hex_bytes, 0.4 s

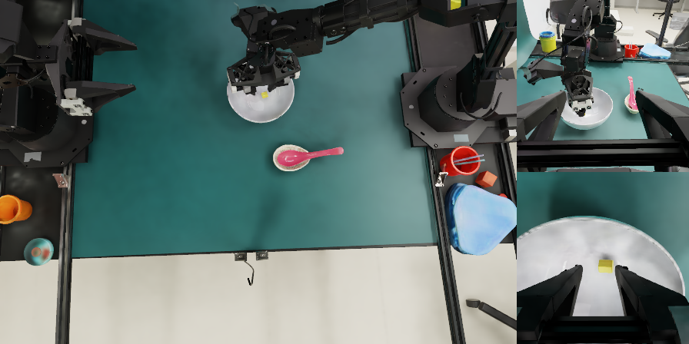R 7 719 336, -3 100 1, 97 3 26, 31. L -211 491 268, 100 7 6, 6 -6 -100, 68. Camera 764, 0 98 19, 100 0 0

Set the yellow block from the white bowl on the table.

8047F97F48077FE8038C3800800800800800800000
